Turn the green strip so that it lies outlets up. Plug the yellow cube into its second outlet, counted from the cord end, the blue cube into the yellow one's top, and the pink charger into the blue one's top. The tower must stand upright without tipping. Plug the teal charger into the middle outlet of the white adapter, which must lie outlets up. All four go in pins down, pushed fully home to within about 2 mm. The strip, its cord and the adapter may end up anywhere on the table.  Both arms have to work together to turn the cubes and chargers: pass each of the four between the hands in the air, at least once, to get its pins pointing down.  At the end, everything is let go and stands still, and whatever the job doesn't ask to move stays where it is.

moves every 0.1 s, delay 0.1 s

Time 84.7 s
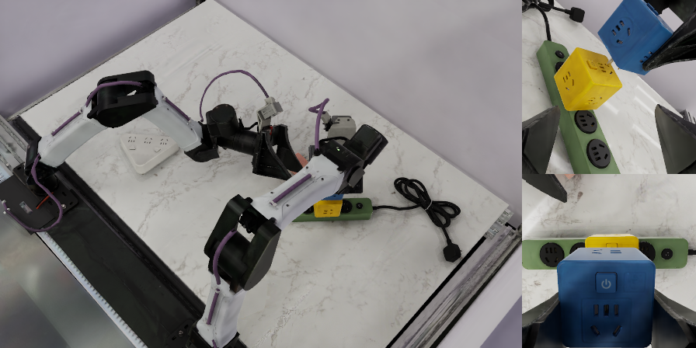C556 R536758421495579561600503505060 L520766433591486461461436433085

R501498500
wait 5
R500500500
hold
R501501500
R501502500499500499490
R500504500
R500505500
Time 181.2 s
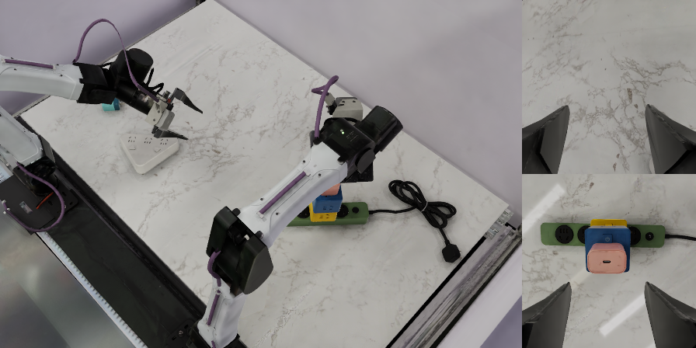C556 R535734412493579561600502508066 L456758462586548480454553429068

R501505493496500501500 L420529539484478521500
R502505494496501501500 L420530534482481519500
R502504494496501501500 L421528530481483517500
R502504494496501501500 L423524528480485514500
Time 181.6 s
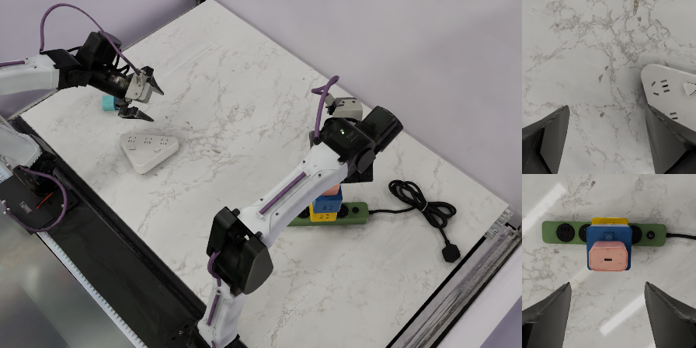C556 R535734411492579561600503509066 L431763479580560499471538412068

R502504494496501501500 L426517528480486511500
R503504495497501501500 L430511530480487508500
R503506496497501501500 L432511530479487506500
R503507498497500500500 L438513530480487504500
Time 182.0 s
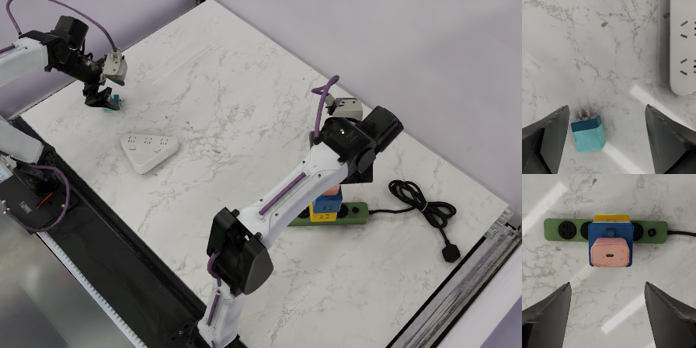C556 R535733410492580560600504508066 L406768493570571508492520402068

R503507500 L444513532482487501500
R503505500 L458515526487491499500
R502503500 L469518522490493497500
L485518508493498496500
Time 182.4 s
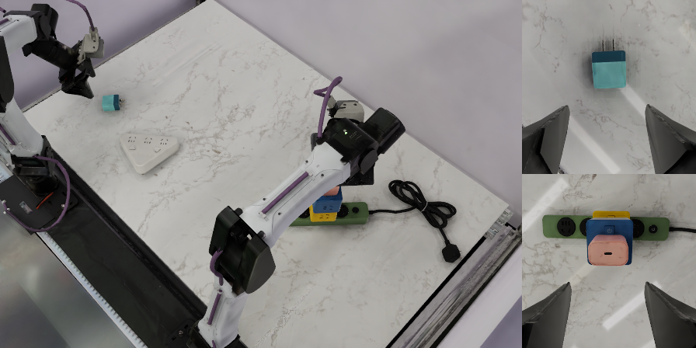C556 R535735410492581558600505508066 L387772505565575511510506401068

L495516501494500496500
L502510498496502496500
L503507498496501496500
L503507497495501496500
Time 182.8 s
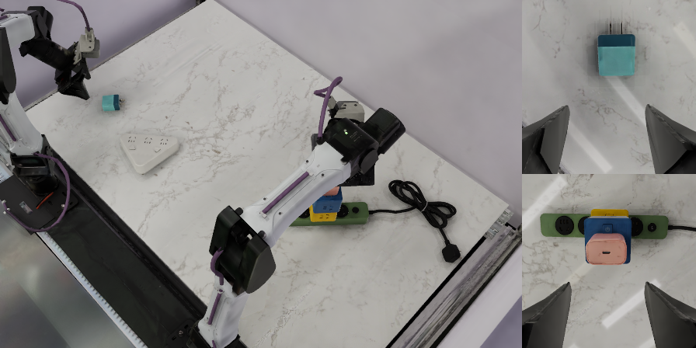C556 R536735410492581558600504508066 L384776506565576510512503401068

L503507497495501496500
L503507497495501496500
L503506497496501496500
L503504497497501496500
L502501499498501497500
L502499499
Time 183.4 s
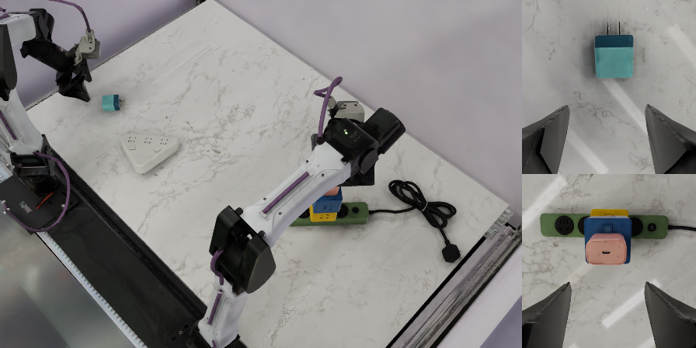C556 R536735410492581558600504508066 L384777506566575507511500401068

hold
L500498499
L500498500
L499498501
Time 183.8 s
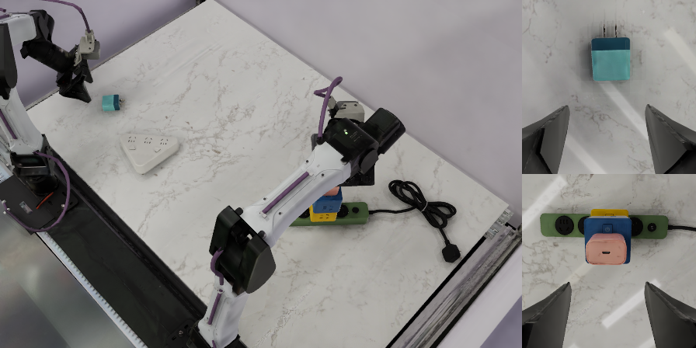C556 R536735410492581558600504508066 L385778505567574506510498401068

L499498502
L499498501
L500499501
hold
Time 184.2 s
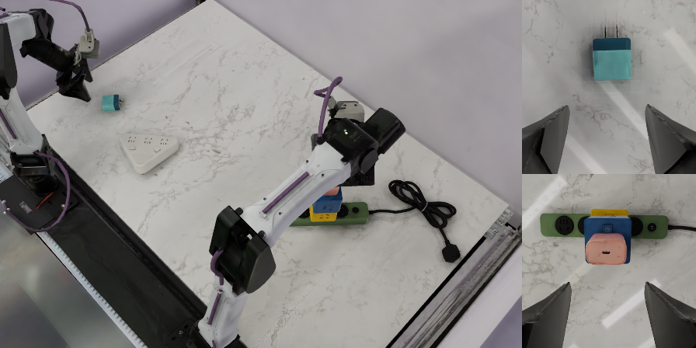C556 R536735410492581558600504508066 L384777506567574506510499401068

hold
L501504503502499500500
L502508505503499499500
L505515505503498499500
L508522502501498498500
L510526497
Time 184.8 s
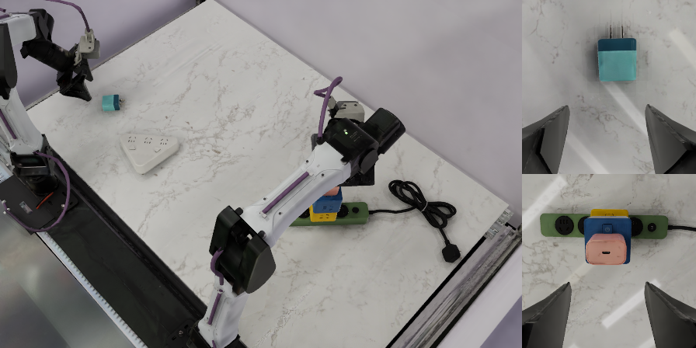C556 R536735410492581558600504508066 L385778507568573508511501401068

L512527495498498498500
L515523496
L516519498
L515516501
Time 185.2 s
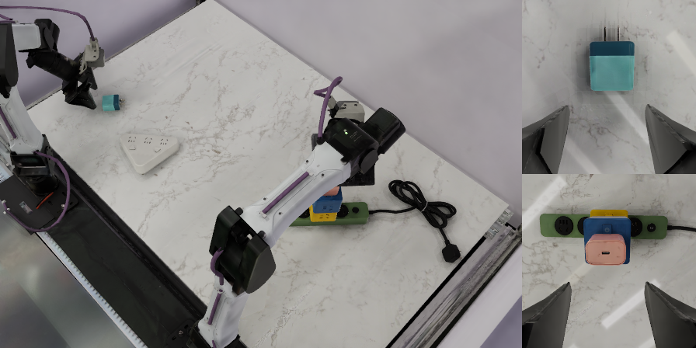C556 R536735410492581558600504508066 L387785505568573508512499401068

L515516501
L514516499
L513516497498500500500
L511514496
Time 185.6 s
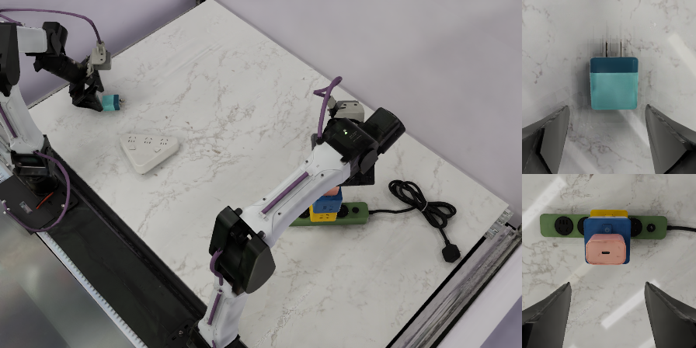C556 R536735410492581558600504508066 L390788506568572508512499401068

L509512495
L506510495
L504509495
L503508495
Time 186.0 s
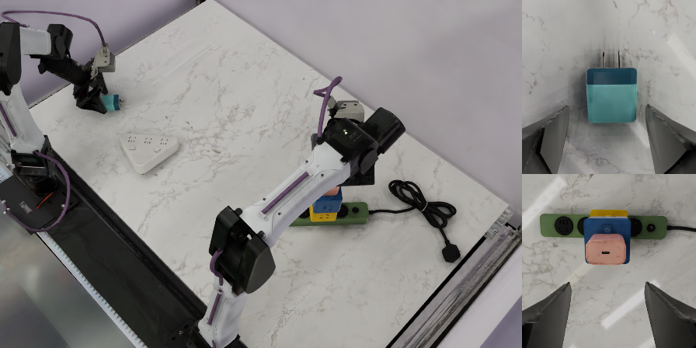C556 R536735410492581558600504508066 L392789506569572507512499401068

L503508495
L503508494
L503507495
L502506495
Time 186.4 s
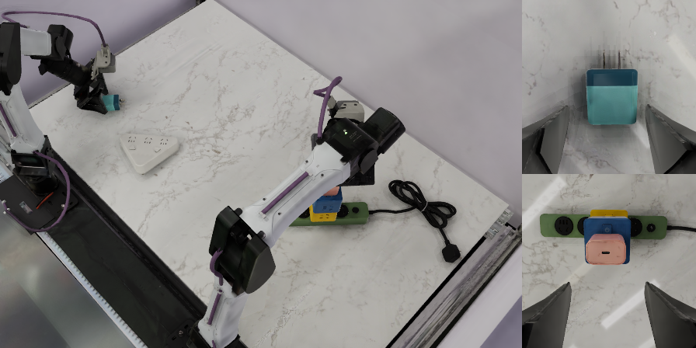C556 R536735410492581558600504508066 L393790506569572508512499401068

L500504498
L499502500
hold
hold
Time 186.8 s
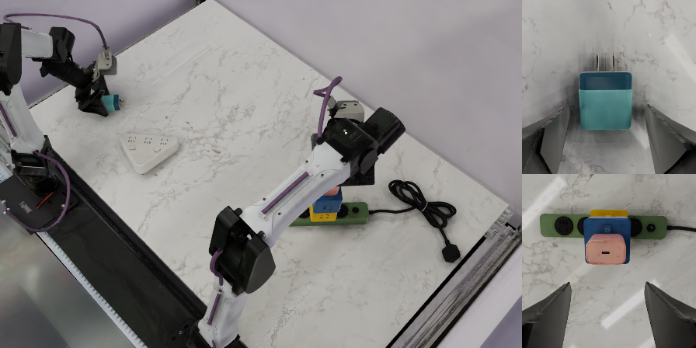C556 R536735410492581558600504508066 L393791505569572507512498401068

hold
R494494507505502503500 L499501500500501500460
R488488513510503505500 L499500500500501500460
R470480518516504509500 L499500500500501500460
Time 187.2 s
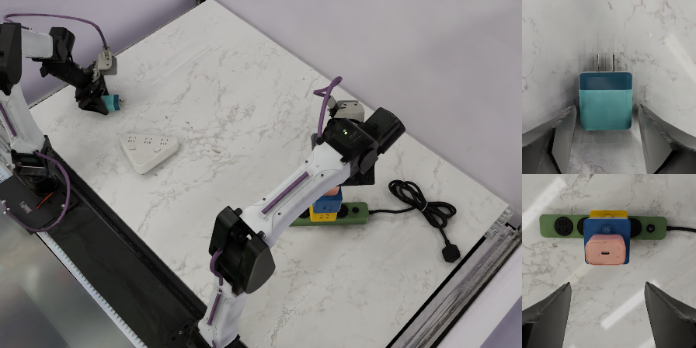C556 R536735410493580559600504508066 L393791505569572507512498401048

R454473520521503512500 L499500500500501500460
R433468525526501518500 L499500500500501500460
R421465531530498522500 L499500499499500500460
R415470534531494527484 L499497497498500501490
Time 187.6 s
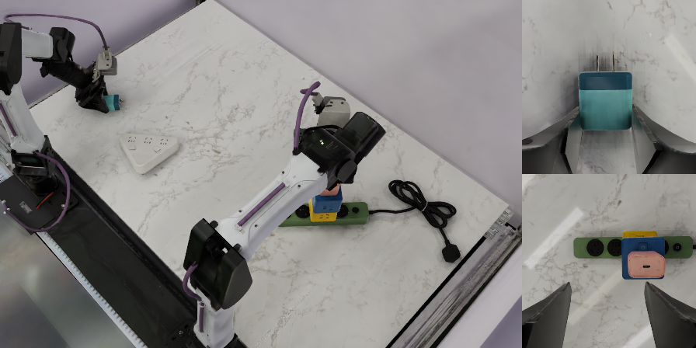C556 R522729412487568572599513506066 L393791505569572507512498401041

R415475536530491531484 L499495496
R418482536526487533489 L498487494497500501490
R421486535523484533500 L498479494496500502490
R426490532519481531500 L503466492500503504490
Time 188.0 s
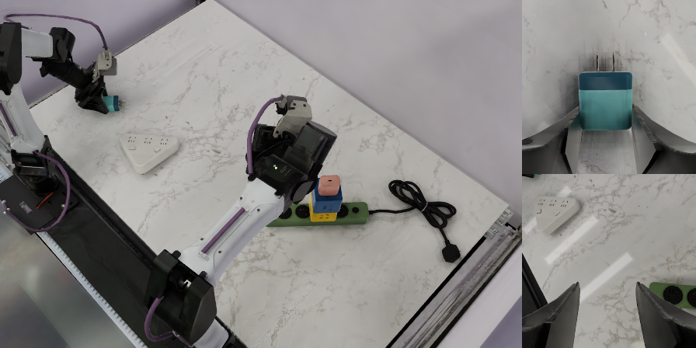C556 R495726419465542583591536520050 L393791503569573504512495401041

R429493528517479529500 L508456493505506506490
R434496525514478526500 L520450484511513509490
R436500522511477523500 L528450477515518511490
R439506521508475521500 L533453464517523513490
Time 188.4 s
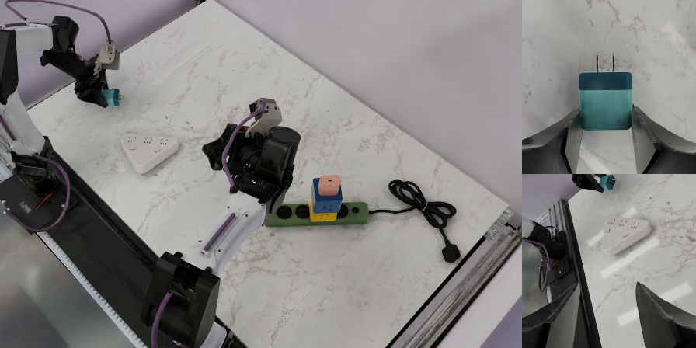C556 R472729425440519578572556542050 L397780501565576502503500400041

R440515519505474520500 L534456456519524513490
R442521518503475517500 L529457451522525512490
R442523516502476515500 L524456449523524510490
R445521518500481512500 L515456448525523506490
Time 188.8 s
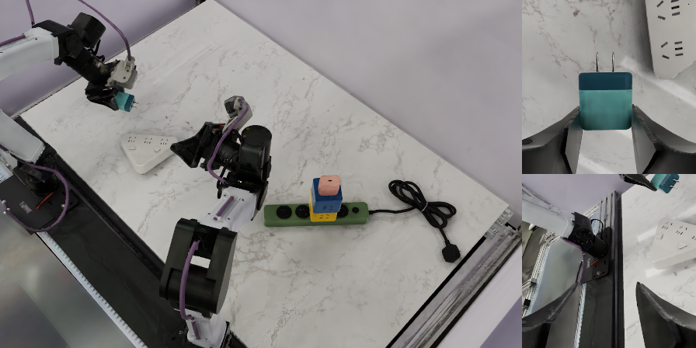C556 R454736431420504559546567558050 L410768485556583498469518407041

R448521519499485509500 L508456447526522504490
R457513519499491506500 L499455448527522499490
R465503520501495503500 L493454448527522496490
R476495518502499502500 L489457455524520492490
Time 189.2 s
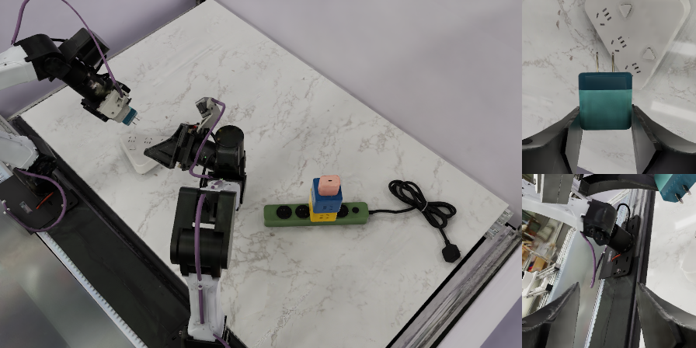C556 R437745434410499544529572562050 L415755465555584501441539429041

R483495516502500501500 L487459460521518489490
R491499514 L489467473515512489490
R495503513499503501500 L493473482510508489490
R498505512498503501500 L497481495506501492490
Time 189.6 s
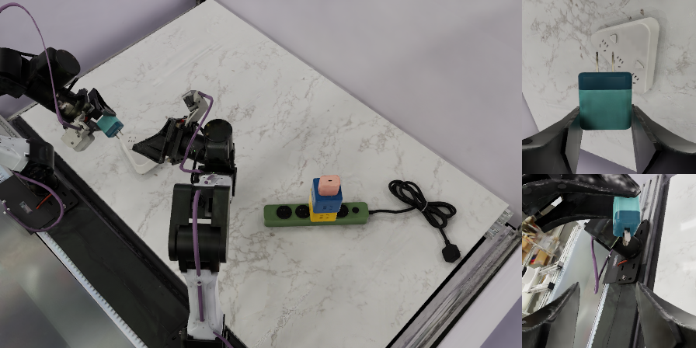C556 R432742435408497540526570566050 L411745449563578500430557457041

R498505512498503501500 L500485502503497493490
R498505511498503501500 L502487505502495494490
R498504511499503501500 L503487506501495494490
R498503509499503501500 L504486505501496493490
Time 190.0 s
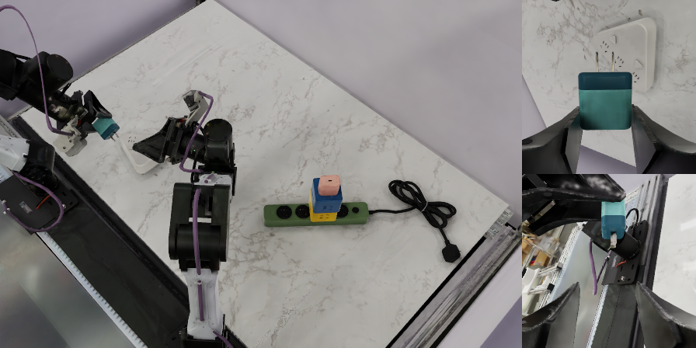C556 R432743436409497541527571565050 L410744448563577501429558461041

R498501506 L504486504501497493490
R499499503 L504487504501497493490
R500498502 L504490503501498494490
L505493502500498496490
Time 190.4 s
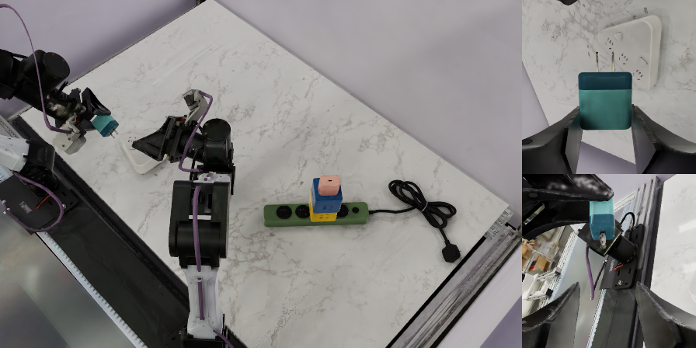C556 R432743438410497543528572564050 L410742449566576503432561460041

L504496501
L503498500
L502500500
hold
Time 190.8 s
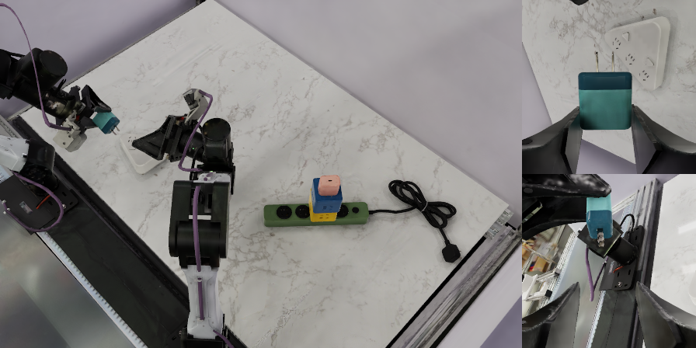C556 R432743439410496543528571564050 L411741449568573504434563458041

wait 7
R497500501
R494499503
R487497506501500501500
R482495510
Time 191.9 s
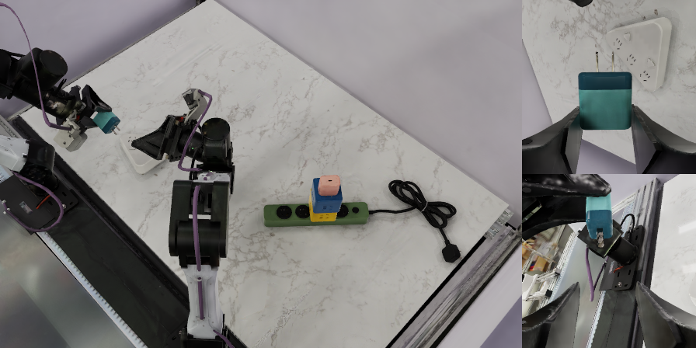C556 R431743439410496543528571565050 L411740449568573504434563458041

R476495512502500501500
R474494515
R475494515
R476496515
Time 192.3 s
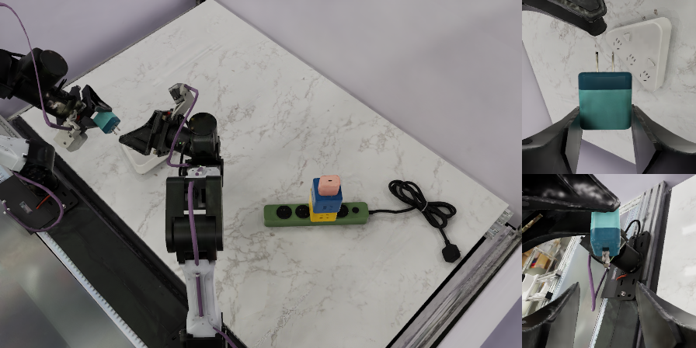C556 R423742441409495540525570567050 L411741449568573504434563458041

R479497514
R480499514499502500500
R484501511
R487501510
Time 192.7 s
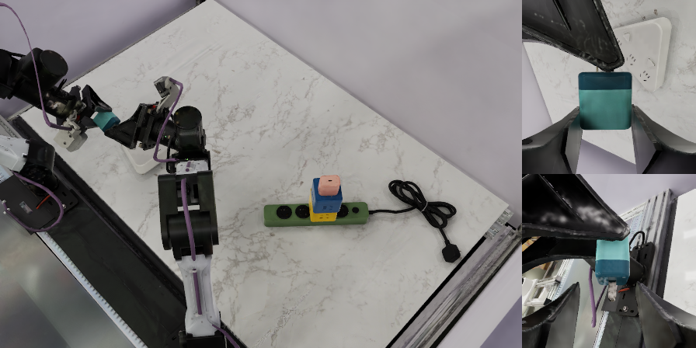C556 R415740445408493539524569568050 L411741449568573504434563458041

R493502506
R497501505
R500501504
R500501504
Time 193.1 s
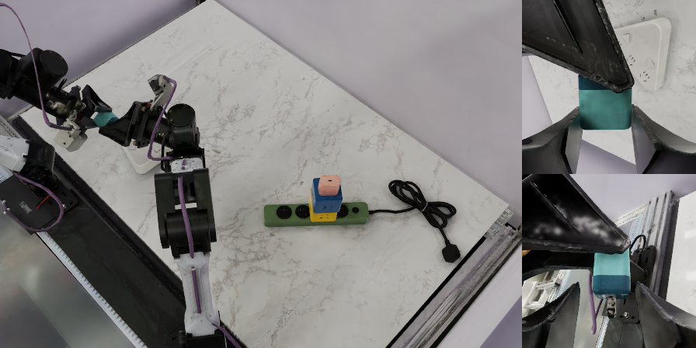C556 R413740446408494540524570567050 L411741449568573504434563459041

R500501504
R500500503
hold
hold
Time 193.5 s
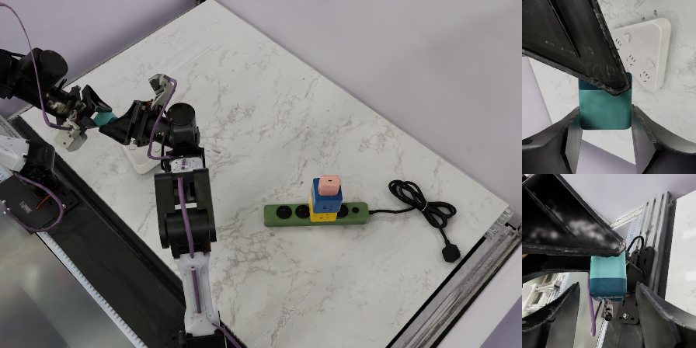C556 R413741447409494541526570566050 L411741449568573504434563459041

hold
hold
hold
hold
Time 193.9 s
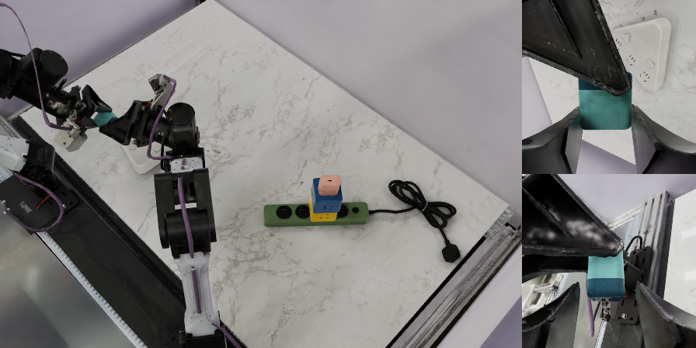C556 R413741447409495542526570566050 L411741449568573504434563459041

R500499499501499500460
R500499499500499500460
R500500499500499500463
R500499499500499500475
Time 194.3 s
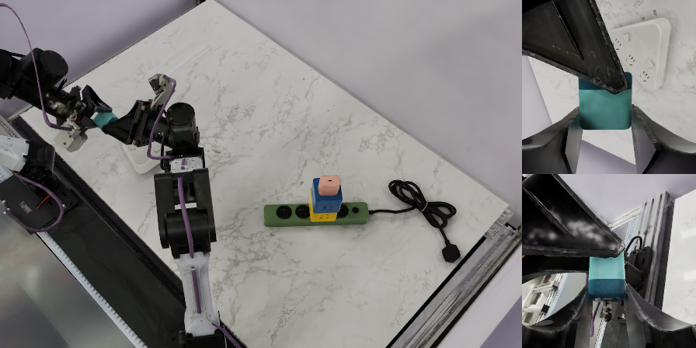C556 R413741447409495542526570566027 L411741449568573504434563459041

R500499499500499500474
R500499499500499500475
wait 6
L500500500500500500521
L500500500500500500521
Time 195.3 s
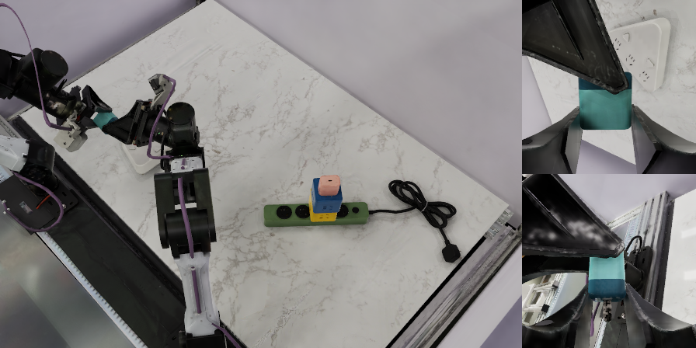C556 R413741447409495541526570566027 L411741449568573504434563458041

L495500499500501502520
L491500499500501503500
R501502499 L483493498500501504500
R501502499 L477485497500501503500
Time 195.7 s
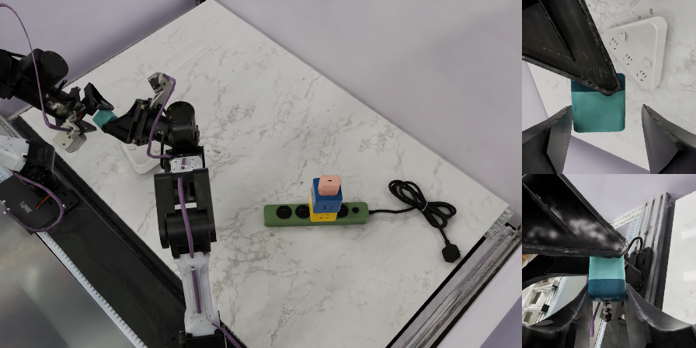C556 R413740447409495541526569567027 L410742449566575503432561459061

R501502500 L473471496499501500500
R501502500 L470464494498502498500
R506500502504502498490 L477463494493499496500
R512498504508503496490 L484466493488496494500
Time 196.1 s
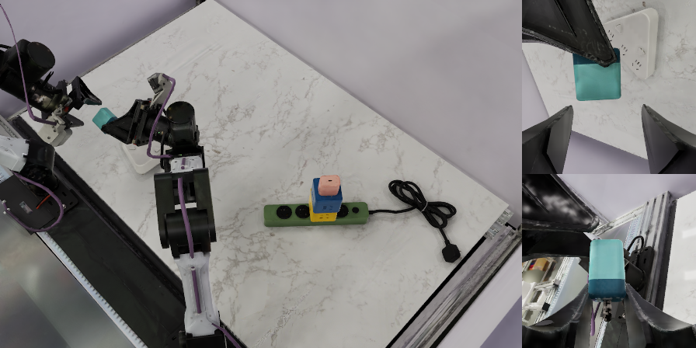C556 R412740447409495540526569567027 L404734448566575502432561459061

R526490509516506493490 L496473496480488494500
R539482512523509490490 L507478497473483494500
R556470517530513487490 L517479501467478494500
R564456517536514484490 L522479503463474492500
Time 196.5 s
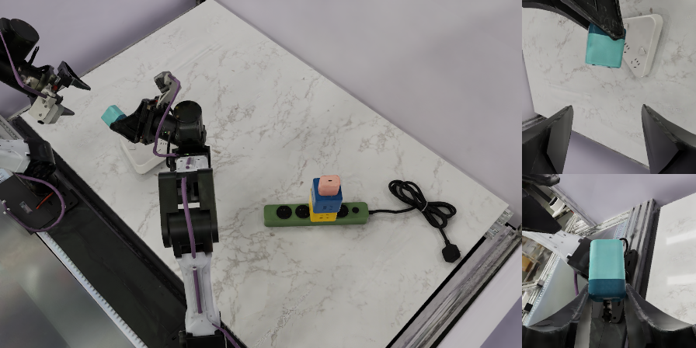C556 R419741450411495545533561572027 L402726450570571501444556439061

R567447516540515481490 L523475503461473491500
R567444516541515479490 L524472503461472489500
R566445517540515478490 L526468504461472487500
R565448516538515477490 L527468505460472487500
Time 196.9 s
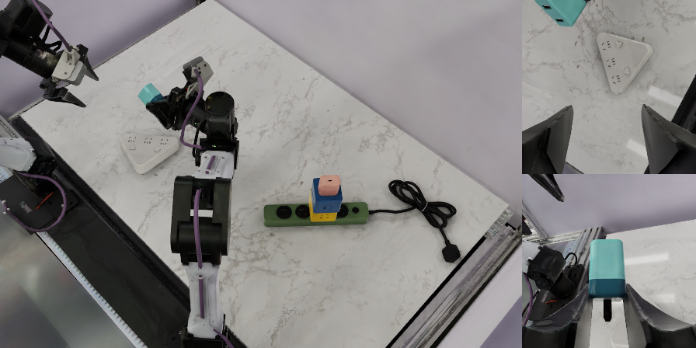C556 R440729457418491557553528580027 L408722453574568498469531410061

R557454514532514479490 L528468506459472486500
R549458510527513481490 L528466506459473486500
R533465505520509486490 L529465507458474486500
R522470501514506490490 L529462507458474486500
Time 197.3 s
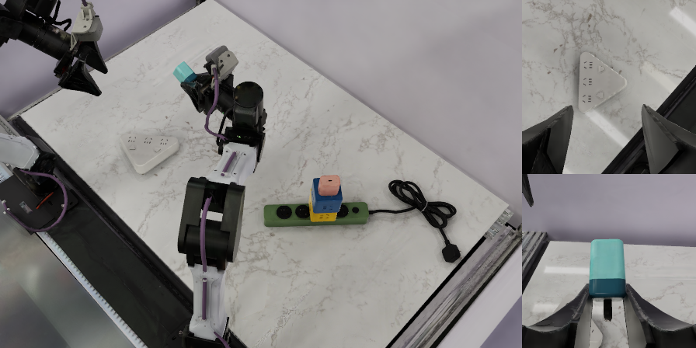C556 R459719463425487565566495575027 L416716457580560496499495400061

R511476498509503494490 L529461508458475485500
R505481496506502496490 L529461508458476485500
R502483495505501497490 L529459509458476485500
R501484495504501498490 L529458511458477485500
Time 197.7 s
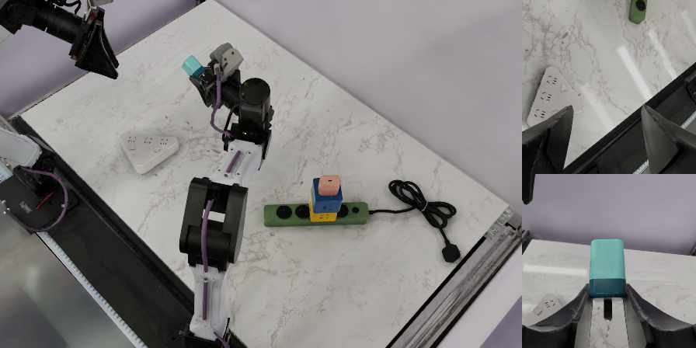C556 R462717464426487566568487572027 L424711461586551495522455414061

R501484495504501498490 L532459513463479485500
R501484495504501498490 L533462514467480485500
R501485495504501498490 L535472509477486487500
R501487496503501498490 L536484506484491490500
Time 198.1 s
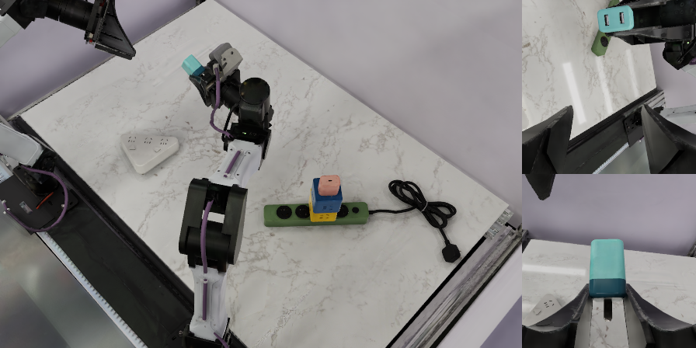C556 R462715463426486566568485572027 L433704466591540498532425442061

R502493498 L533495501491496494500
L529499501496497497500
R502505502 L519498502499497497500
R501505502 L512496502501497497500
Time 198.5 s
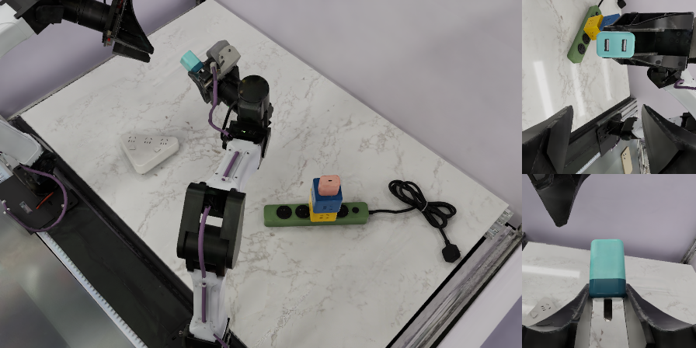C556 R462711462426485566568481571027 L442704465593537494530417453061

R501505502 L506495504502497498500
R500504502 L504493503502497498500
R500503502 L503493502503498498500
R500503502 L503493502503498498500
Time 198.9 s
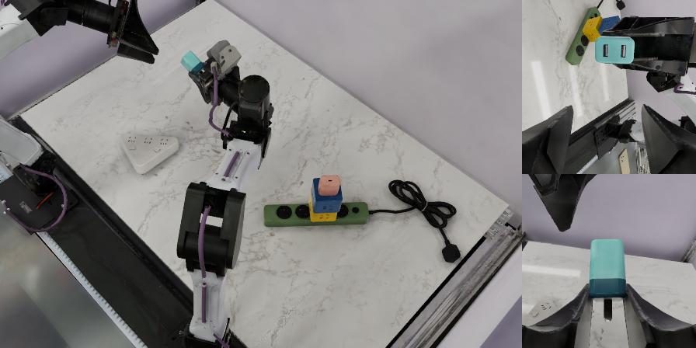C556 R462712462427486566568482571027 L443705465593537495531417454061

R500503502 L503492502503498498500
R500503502 L502493502503498498500
R501503502 L501493502502499498500
R500503502 L500494501
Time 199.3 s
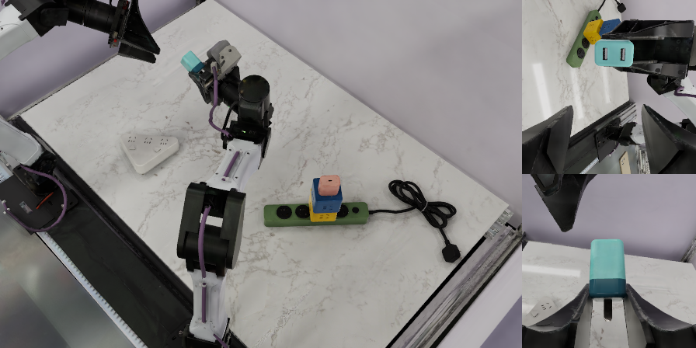C556 R462712462427486566568482571027 L444705465593537497531417453061

R500503501 L500494500
R500503501 L499495499
R500503501 L499495499
R500503501 L499497499
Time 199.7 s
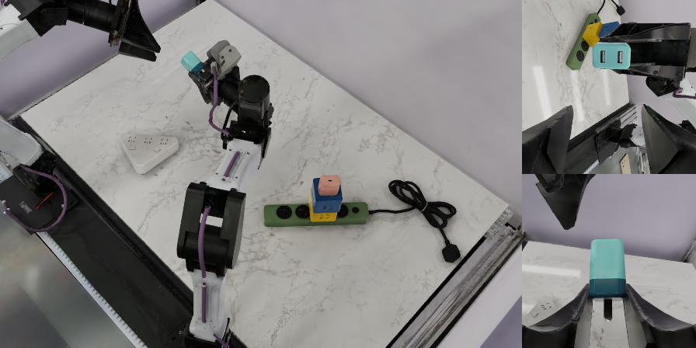C556 R462712462427486566568482571027 L444704466593536497530417453061

R500503501 L499498499
R501502501
hold
hold
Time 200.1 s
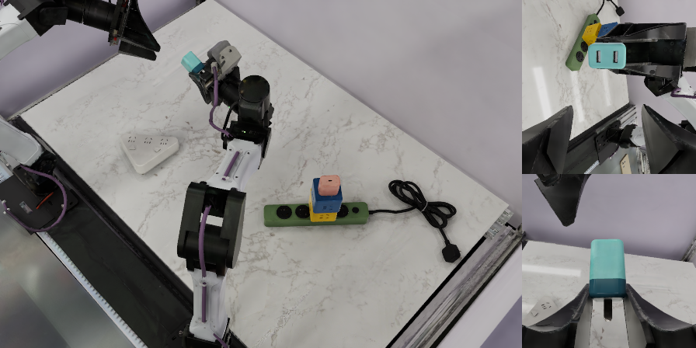C556 R462712462427486566568482571027 L444703466593535497530417452061

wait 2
L503500501501499499500
L507500503502498498500
L515504503503498498500
L521509502503498499500
L526516500
